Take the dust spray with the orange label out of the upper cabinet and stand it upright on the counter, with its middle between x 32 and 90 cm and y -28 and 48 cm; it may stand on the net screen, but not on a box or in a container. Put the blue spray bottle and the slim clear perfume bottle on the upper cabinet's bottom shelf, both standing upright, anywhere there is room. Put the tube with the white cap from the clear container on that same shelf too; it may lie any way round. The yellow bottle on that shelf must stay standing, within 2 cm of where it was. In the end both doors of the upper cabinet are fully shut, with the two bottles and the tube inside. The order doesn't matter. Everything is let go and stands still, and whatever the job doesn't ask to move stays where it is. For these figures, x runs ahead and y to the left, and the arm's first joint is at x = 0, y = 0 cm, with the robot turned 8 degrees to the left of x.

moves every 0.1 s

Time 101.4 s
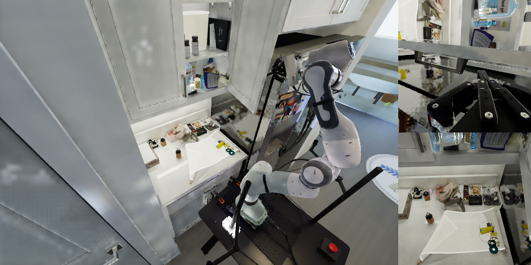C541 R593585471446552566467415541000e630643352

R473502493
R460502490
R452501488
R457500490500503501500
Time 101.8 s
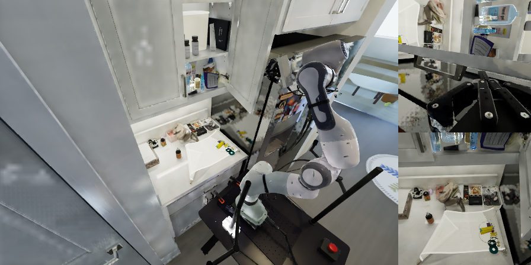C541 R583585468446554565464416540000e629642350

R456500491500504502500
R456500492500504502500
R453500492500504503500
R465499494500503502500
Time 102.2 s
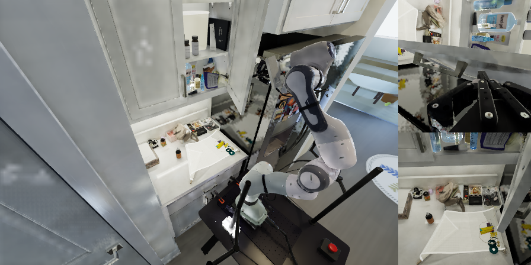C541 R570585466447554565465416541000e625641348

R464499496500503502500
R461498497500503503500
R454497496501503503500
R464498497501503503500
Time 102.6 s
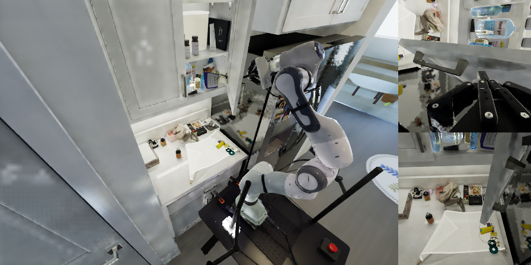C541 R559586465447554565465416541000e623640347

R463498499501504502500
R461497500501504502500
R454496500501503502500
R464496500501503503500
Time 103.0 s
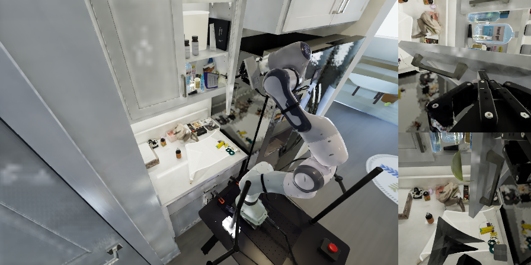C541 R548586466448554566465416542000e619637347

R462496503501503503500
R460496504501503503500
R454496505501503503500
R464495503501502502500
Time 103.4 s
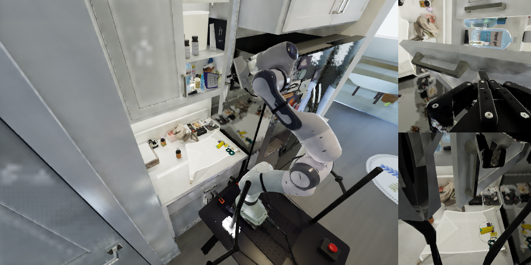C541 R537586468449554567466416543000e615634349

R462495505501503502500
R461493507501503503500
R455491509501503503500
R464490506501502503500
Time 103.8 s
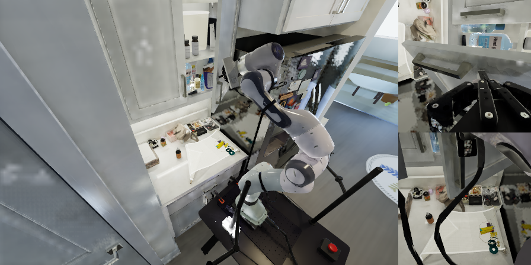C541 R527588471450555567467416543000e610631352

R463489509501502502500
R461488512502502503500
R455487514502502503500
R464487509502502503500
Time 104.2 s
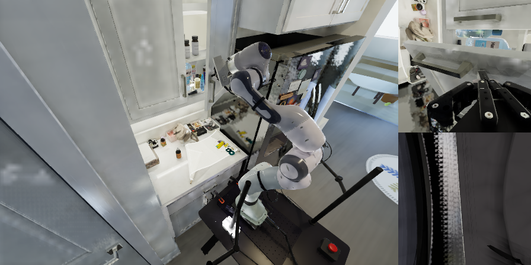C541 R517588476451555568467416544000e604628356

R463487512502502502500
R462486514502502502500
R458486518502503502500
R466486512502502502500
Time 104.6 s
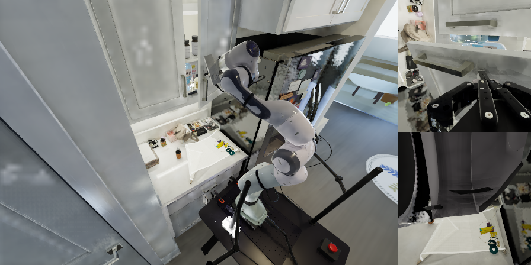C541 R507589482451555568468417545000e598625362

R465486516502503502500
R465485519503503502500
R462484522503503502500
R468484516503502502500
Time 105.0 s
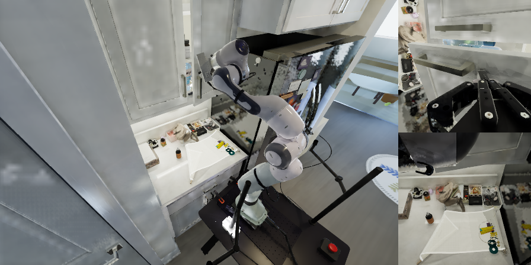C541 R500589488452555568469417546000e593623368

R470484516503502502500
R474483514503502501500
R476483511504503501500
R477483509504503501500
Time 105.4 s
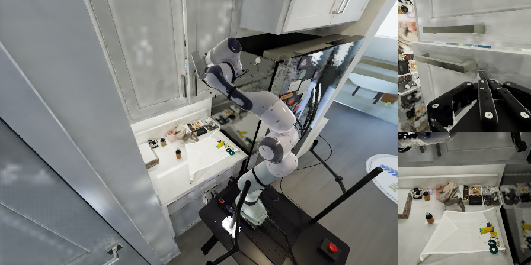C541 R493589495452556568469417546000e587621375

R480483504504502502500
R483483502503502502500
R485483500503502502500
R486483499503502502500
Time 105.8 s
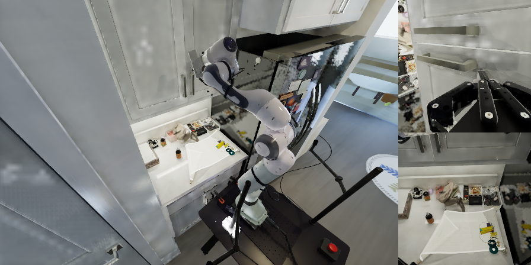C541 R490589499452555568469417546000e584621379

R486485498503502501500
R486485498503502501500
R486486497503502501500
R488486495503501501500
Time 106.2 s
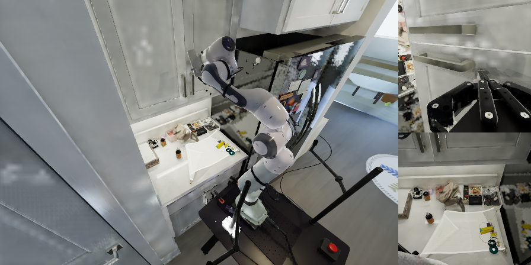C541 R489589502453556569470417547000e583621381

R500500500500500500500
R500500500
hold
R499499498
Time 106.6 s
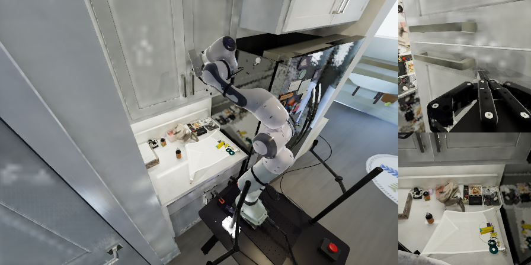C541 R490589502453556568470417548000e583621381

R499499498
R499499498
R507496486501500499540
R515493474501500499540
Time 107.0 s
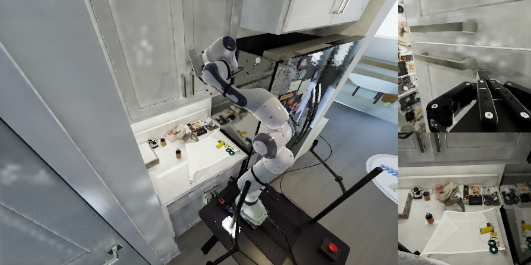C541 R490589502453556568470417548007e583621380

R517492471501500499540
R520489461501499500540
R520490454501499500540
R519491451501498500540
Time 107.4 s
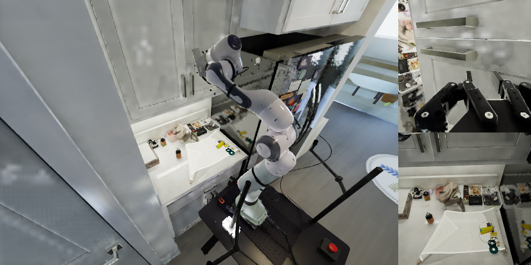C541 R495587498454556569471417548039e585621377

R514494458501498499540
R512496461500498499540
R510498466500498499531
R508498468500498500522
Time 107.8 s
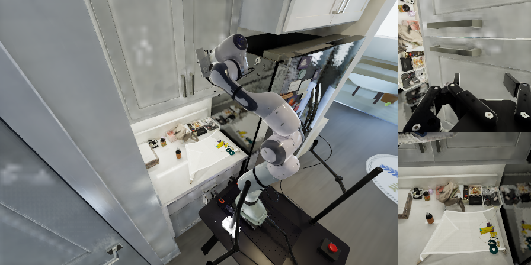C541 R500585491454556569471417548075e589622371

R507497470501498500513
R506497471
R506497472
R505497472
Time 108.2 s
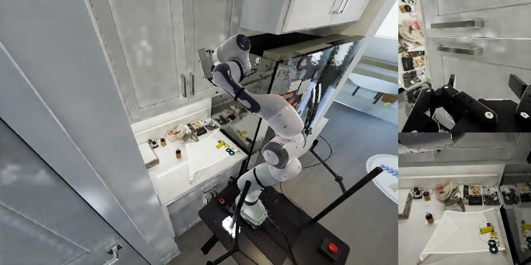C541 R502584488454556569471417547088e591622368

R505497473
R504497474
R503498476
R501499479
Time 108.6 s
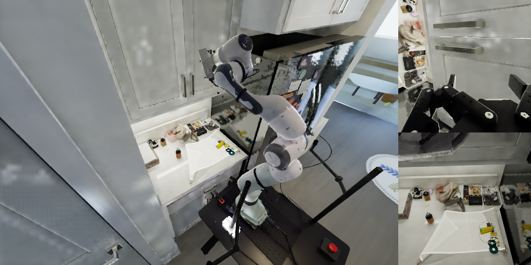C541 R503584485454555569471417547088e592623367

R500499480
R499499482
R499499482
R499498482
R499498483
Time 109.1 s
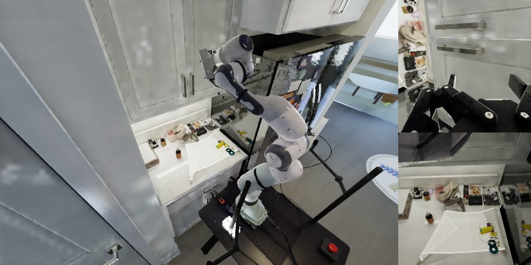C541 R503584483453555569471417547088e593623366

R499499487
R499500492
R499501498
R499501502
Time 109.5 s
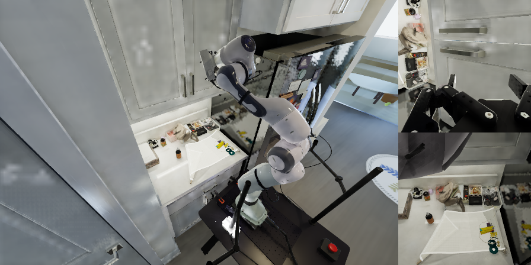C541 R504584480453555568470417546088e594624364

R498501504
R499499503
R499498503
R499498503
R499498503
R499498503
R499497503
R499497502
R500496502
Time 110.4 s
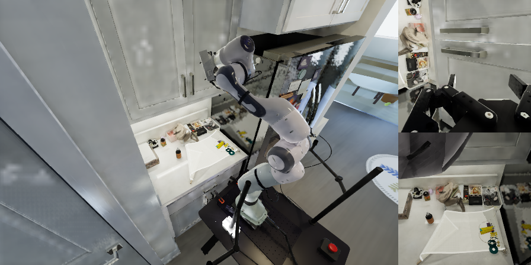C541 R503585480453556568469417547088e594624364

R500496502
R500497502
R500498501
hold
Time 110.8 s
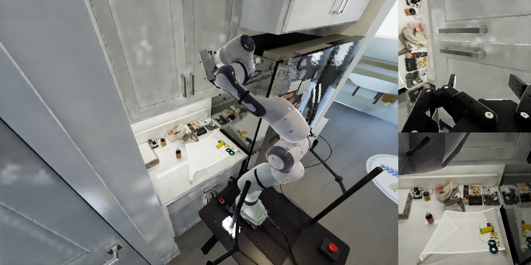C541 R503584481453555568470417547088e594624364

hold
hold
hold
hold
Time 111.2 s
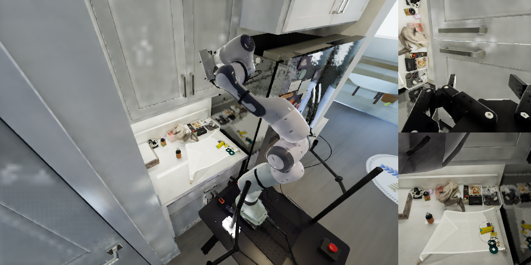C541 R503584481453555568470417547088e594624364

hold
hold
hold
hold
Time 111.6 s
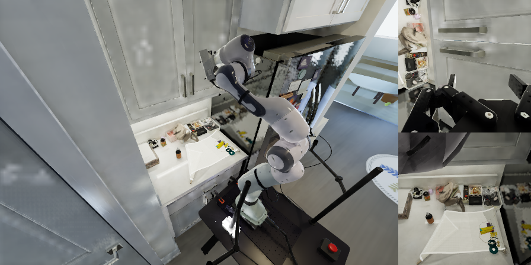C541 R503584481453555568470417547088e594624364

hold
hold
hold
hold
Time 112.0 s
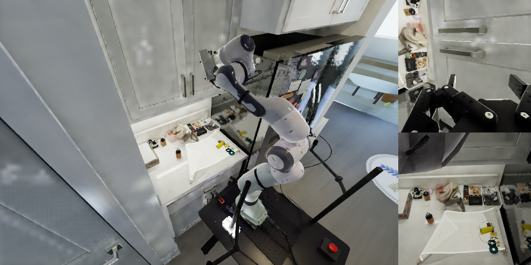C541 R503584481453555568470417547088e594624364

done
